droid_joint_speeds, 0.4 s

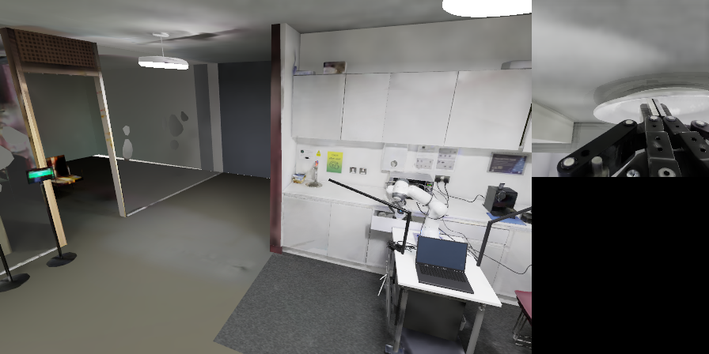R joints -70 -57 125 -137 -145 169 -134, 400 224 -167, 77 -6 -64, 7 100 -1, 0. Camera -2589 581 1160, 88 36 -30, 37 -93 0

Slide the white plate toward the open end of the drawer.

[-0.17, 0.25, 0.09, -0.07, -0.26, -0.02, -0.07, 1.00]
